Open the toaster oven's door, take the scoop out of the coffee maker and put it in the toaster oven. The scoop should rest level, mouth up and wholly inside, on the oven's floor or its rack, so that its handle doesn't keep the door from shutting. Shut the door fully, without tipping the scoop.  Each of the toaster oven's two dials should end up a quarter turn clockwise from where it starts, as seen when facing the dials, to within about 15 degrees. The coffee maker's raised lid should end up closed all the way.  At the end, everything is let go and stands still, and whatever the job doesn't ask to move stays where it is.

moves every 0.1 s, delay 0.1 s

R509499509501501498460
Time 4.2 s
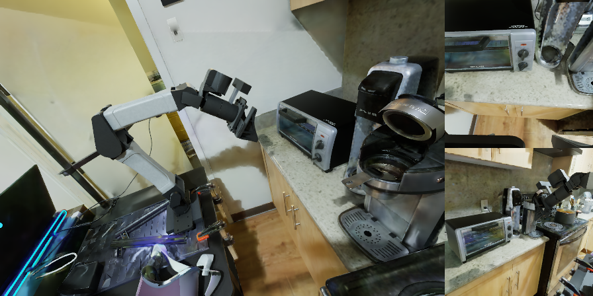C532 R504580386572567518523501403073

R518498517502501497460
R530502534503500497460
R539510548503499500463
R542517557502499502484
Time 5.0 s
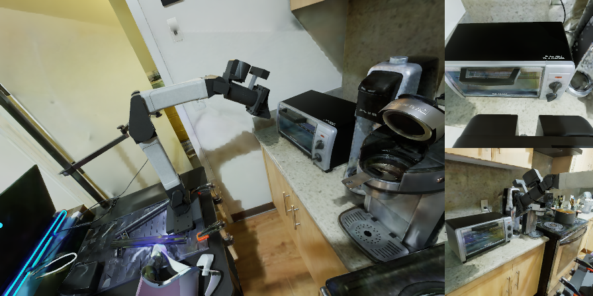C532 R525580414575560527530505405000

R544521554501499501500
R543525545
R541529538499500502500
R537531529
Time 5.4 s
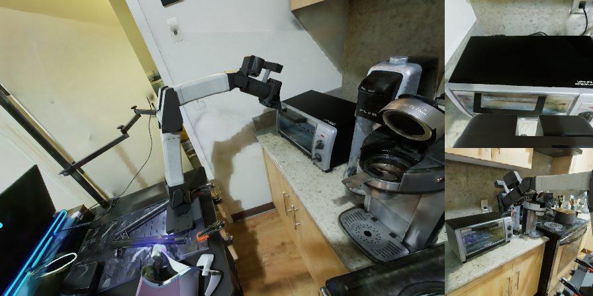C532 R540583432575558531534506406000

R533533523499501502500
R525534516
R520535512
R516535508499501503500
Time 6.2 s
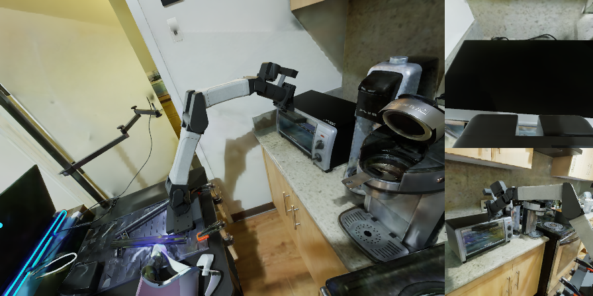C532 R554594441575558531534506406000

R502519500498501503500
R502519500498501503500
R502520500498501503500
R502518500499501503500
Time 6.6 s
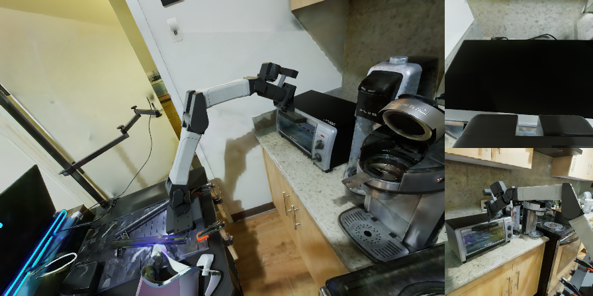C532 R555595441575558531534506406000

R501513499
R500505500
hold
hold
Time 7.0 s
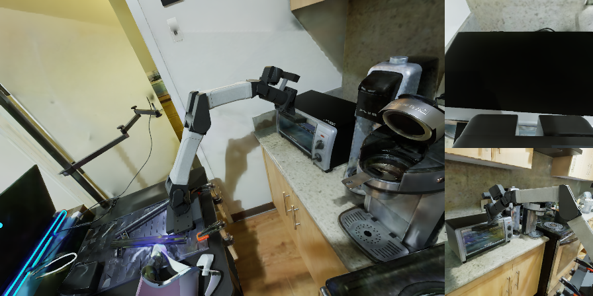C532 R555599441574560530533506406000

hold
R498501499
R496501498
R494502498
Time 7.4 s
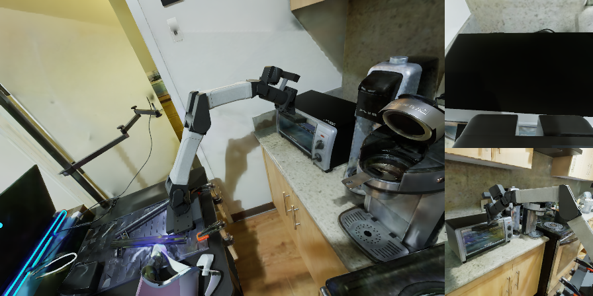C532 R555598441575559530533506406000

R492504497
R491503497500500500500
R491502496
R487503495500500499500
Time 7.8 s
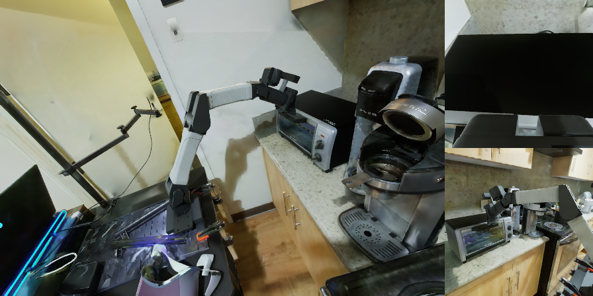C532 R556599441576558530533507406000

R485504495500500498500
R478502493501500495500
R472500492501501493500
R459502488501501491500
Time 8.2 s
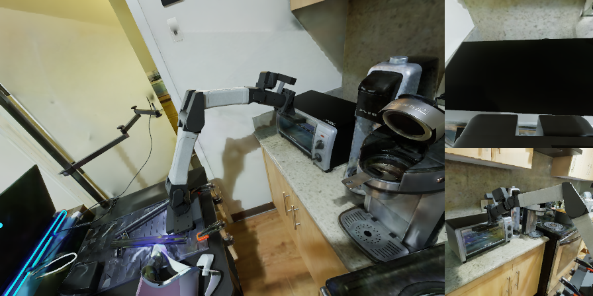C532 R554599441581548532533508406000

R451503486500501489500
R445510485500500489500
R446515485500500489500
R451522485500500489500
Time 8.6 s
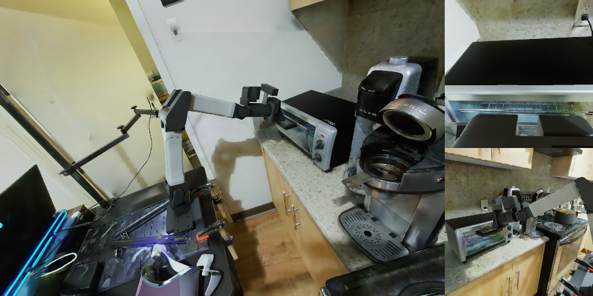C532 R539602438588534533533508406000

R456528485499500490500
R463534486499501490500
R468538487498501490500
R477539489498501492500
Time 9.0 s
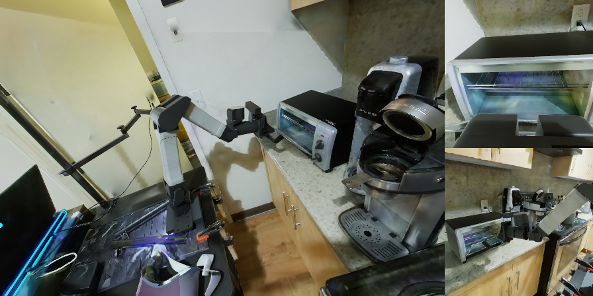C532 R528611436592517535534508406000

R481546490495500495500
R484548491494500499500
R487545491493500500500
R487535491494501500500
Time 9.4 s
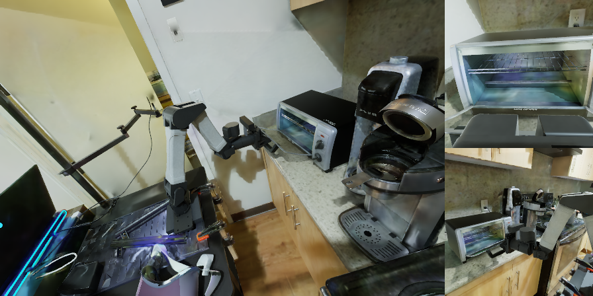C532 R523624434593513535534506406000

R486528490495502499500
R474519487494501501500
R463513484493500504500
R464498479493499505500
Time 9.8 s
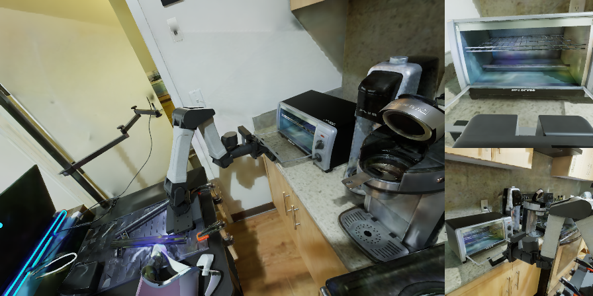C532 R516634431592517534534502406000

R469481476495498505500
R486458477500500499500
R496449480504500496500
R500464485503500496500
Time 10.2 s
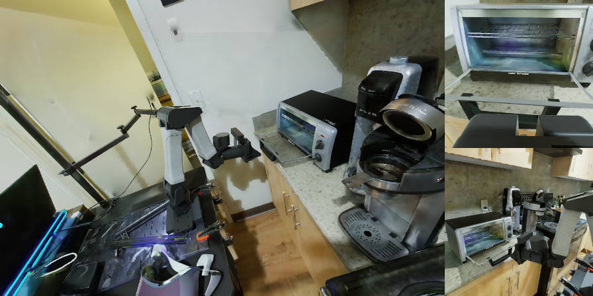C532 R508629425592523533534500406000

R498481490
R495496496
R494500496
R495498496
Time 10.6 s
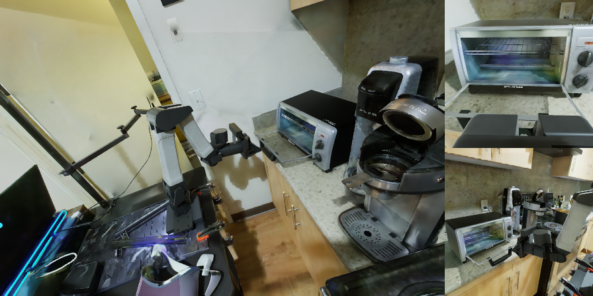C532 R510623423593519532533502405000

R495498496
R497497497
R499495498
R500498499
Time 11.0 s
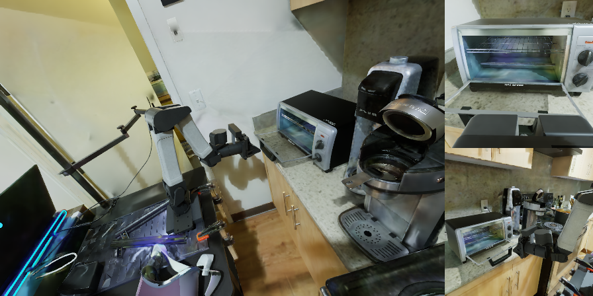C532 R508623422592520533534501406000

hold
hold
hold
R500499494500498501540
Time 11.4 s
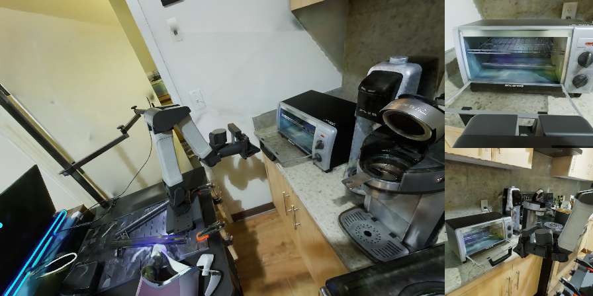C532 R508622422592520534534501406000

R500497488499495501540
R502490470499494501539
R505484457499493500518
R508477444500494499500
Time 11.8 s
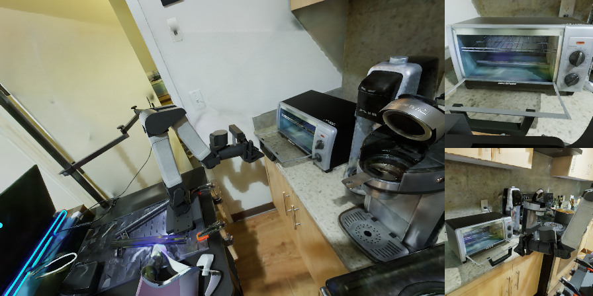C532 R509621413591522534535500406047

R510473441501493498500
R510471441502493497500
R510469443502492496500
R511467444502491495500
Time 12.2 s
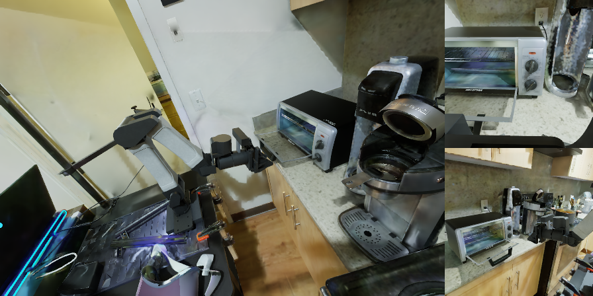C532 R514613384593522530531502405047

R517460443502491493500
R522452441501492491500
R522451440500493491500
R521454438500494492500
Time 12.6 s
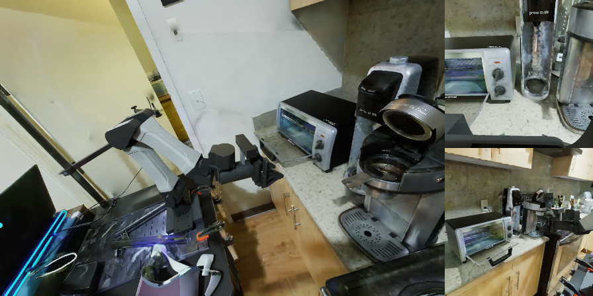C532 R518604362594519529529503404047

R522460435500494493500
R521466433500495495500
R521469431500496496500
R520470437499497496500
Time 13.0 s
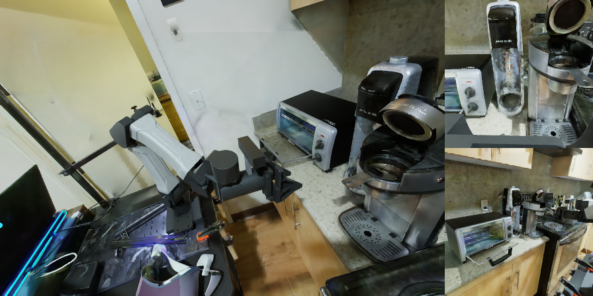C532 R524591336595513528528502404047

R520472442499498495500
R516480460498499496500
R513489474
R509497488
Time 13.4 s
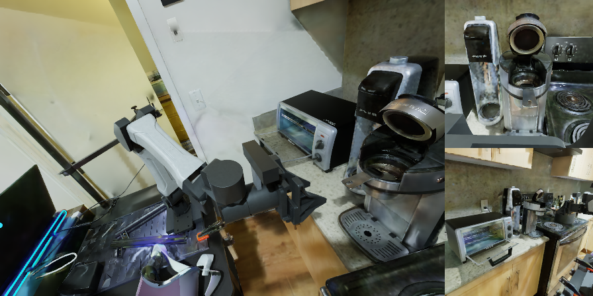C532 R528582318596508526527499404047

R508500493
R507502495
R508502494
R508502494
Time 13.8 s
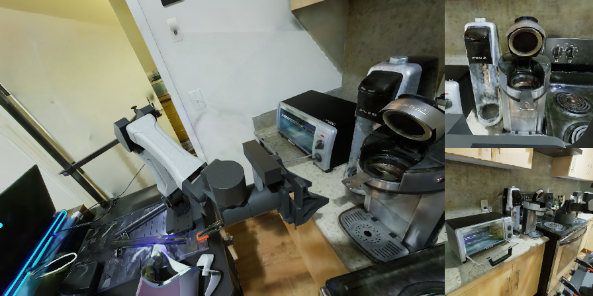C532 R528581317596508528528499404047

R508502494
R505502496
R503501498
R502500499
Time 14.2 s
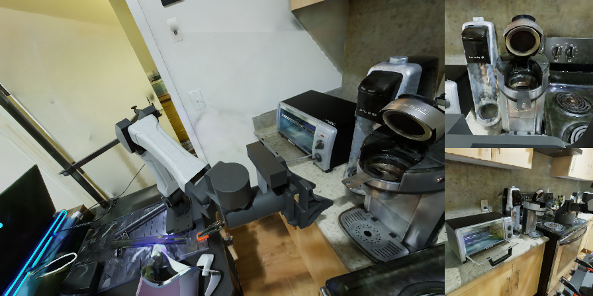C532 R530581316596508528528499404047

hold
hold
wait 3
R514501502500501499500
R528503504
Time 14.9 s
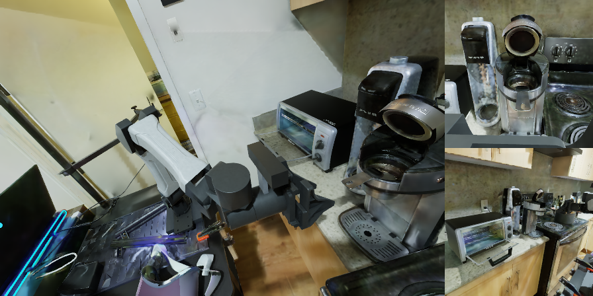C532 R530581315596508528528499404047

R535504507
R536504511
R531500511501501500500
R528497509501500500500
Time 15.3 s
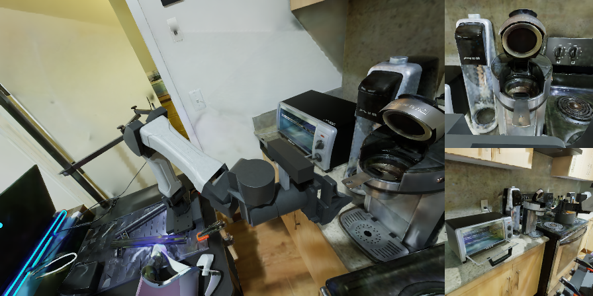C532 R540583317595508529530498405047

R518497506
R509499504
R503502503
R502502502
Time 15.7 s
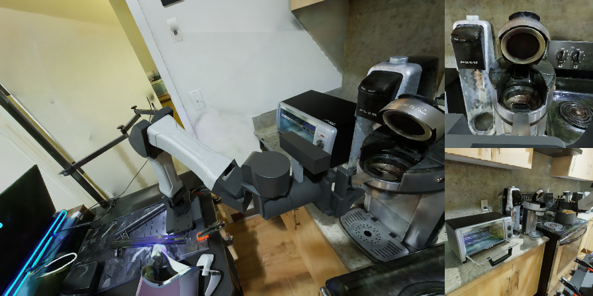C532 R545582319595508530530497405047

R502502503
R502502503
R502502503
R501502503
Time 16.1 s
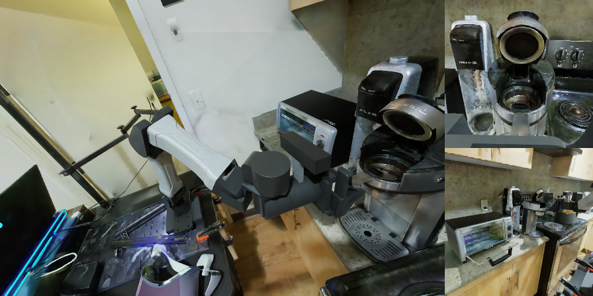C532 R546582319595508529530498405047

hold
hold
hold
R500501500500500500460
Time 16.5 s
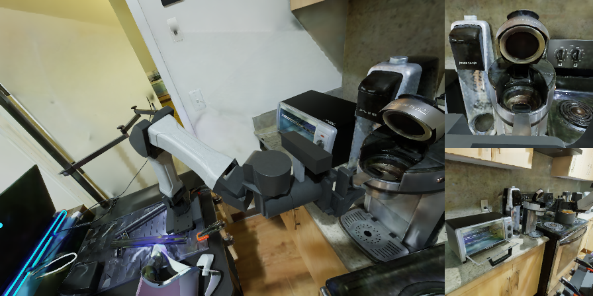C532 R546582319595508529529498404047

R500501500500500500460
R500501500500500500467
R500501500500500500480
R500501499500501500480
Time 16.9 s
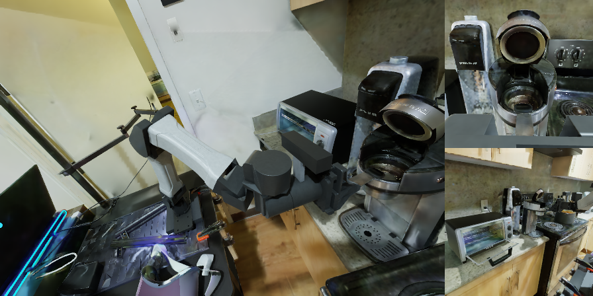C532 R546582319595508529530499404020

R500501500500500500480
R499492499
R498483499
R495475499
R493468499499500500490
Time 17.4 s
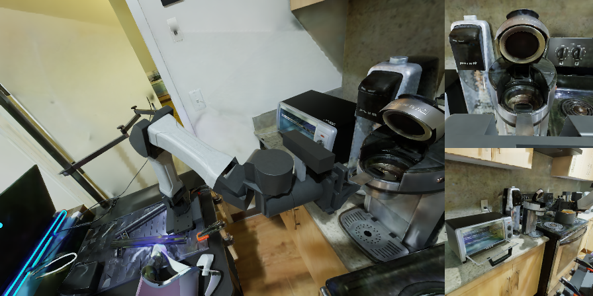C532 R546582320595509530530501405020

R487459500
R482450500498499497490
R473444497495498494490
R465438495494497491490
